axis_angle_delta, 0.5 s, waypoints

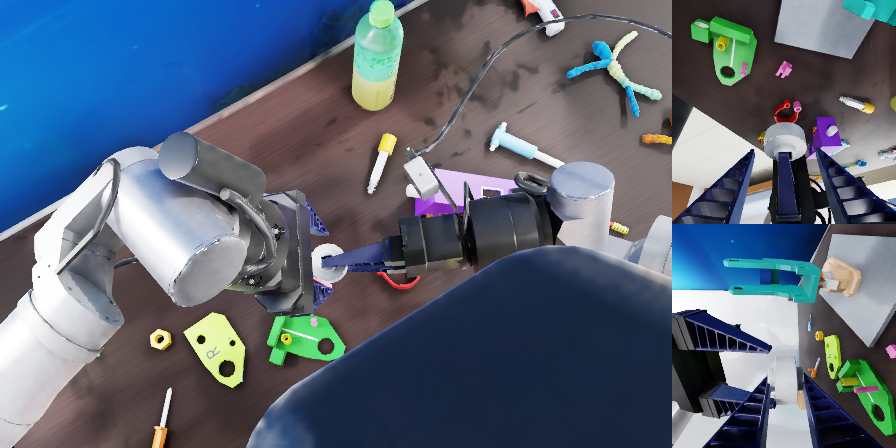R 288 -83 141, 46 88 -13, 0 -15 -99, 32. L 292 -72 161, -10 -37 -92, 89 -45 8, 64. Camera 136 6 878, 25 -15 -96, -52 -85 0

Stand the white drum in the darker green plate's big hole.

right position: 0.0 0.0 0.0; rotation: -0.93 0.31 0.18 0.1; gripper: 0.0
left position: -0.2 -0.4 -0.9; gripper: 2.4
